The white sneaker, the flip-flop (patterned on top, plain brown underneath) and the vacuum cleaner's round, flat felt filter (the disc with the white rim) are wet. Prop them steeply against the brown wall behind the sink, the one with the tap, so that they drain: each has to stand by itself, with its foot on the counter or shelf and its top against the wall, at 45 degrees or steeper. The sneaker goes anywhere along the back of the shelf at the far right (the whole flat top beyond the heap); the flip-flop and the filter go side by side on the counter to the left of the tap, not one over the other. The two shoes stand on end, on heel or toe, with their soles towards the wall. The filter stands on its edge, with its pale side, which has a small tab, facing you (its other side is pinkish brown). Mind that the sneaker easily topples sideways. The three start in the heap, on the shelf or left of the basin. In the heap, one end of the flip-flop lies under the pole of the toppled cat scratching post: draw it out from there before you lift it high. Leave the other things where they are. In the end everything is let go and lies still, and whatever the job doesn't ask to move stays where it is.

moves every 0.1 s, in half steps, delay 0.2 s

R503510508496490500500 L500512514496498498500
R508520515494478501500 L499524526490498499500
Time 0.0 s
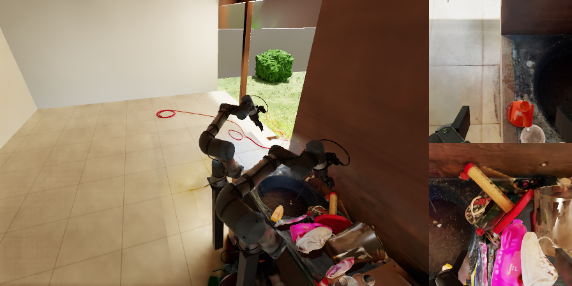C531 R652698469545588518535501406088 L595697636546588515529501404088

R516542530486456502500 L499538544484496498500
R521556540482444500500 L500544550480496498500
R526570549476430501500 L501548556480494498500
R526574551476426501500 L501550556480494498500
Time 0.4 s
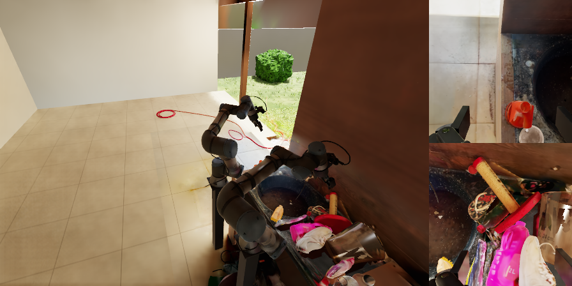C531 R654702473541589521551496414088 L595702641547588510531495405088

R528576553476424501500 L498550555480494498500
R527576553476424501500 L498550555480494498500
R527574553476424501500 L498548555480494498500
R527574553474424503500 L500548554480494498500
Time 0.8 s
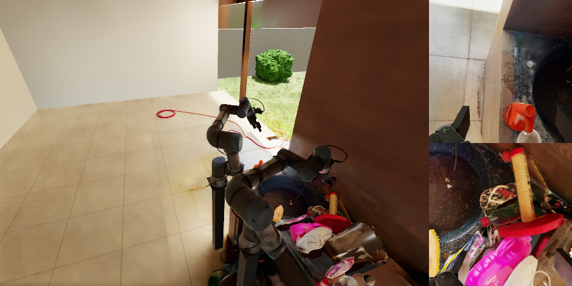C531 R659716482530592523584486448088 L595710651547588501534482408088

R529572555476424501500 L499548557480496498500
R529574555476424501500 L501546556480496498500
R529574555476424501500 L500540548482496498500
R528572553476424501500 L501532540486496498500
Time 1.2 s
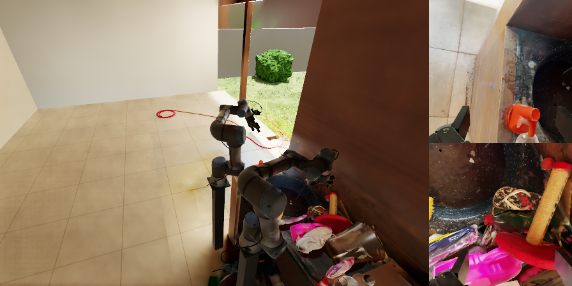C531 R664729492518596520598482496088 L595719661548587491537470412088

R528572553476424501500 L499518522492498499500
R528572553476422501500 L499506510
R529572555476422501500
R528574553476424501500
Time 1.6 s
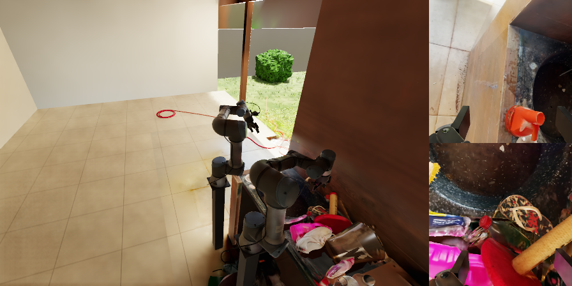C531 R669743501510599512588486545088 L595725668549586485538463415088

R528578553476424501500
R532580553474424501500
R534596550478430501500
R536608546480440500500
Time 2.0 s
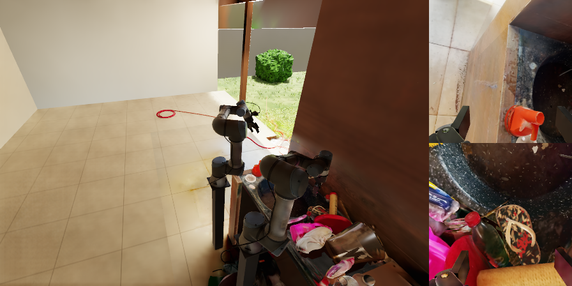C531 R674757511506600500557497582088 L595724668549586485538463415088

R532614532488462501500
R529612523492478501500
R522586512498492500500
R515564504
